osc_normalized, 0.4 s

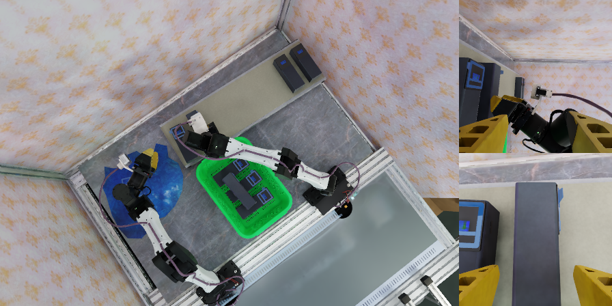R 510 -51 119, 54 -12 -83, -20 -98 1, 64. L 545 147 224, 39 -92 -4, 3 -3 100, 51. Camera 241 35 1424, 10 -9 -99, -66 -75 0

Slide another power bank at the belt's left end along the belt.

[0.012, 0.007, -0.076, 0.000, 0.000, 0.000, -0.34, 0.000, 0.000, 0.000, 0.000, 0.000, 0.000, -0.12]
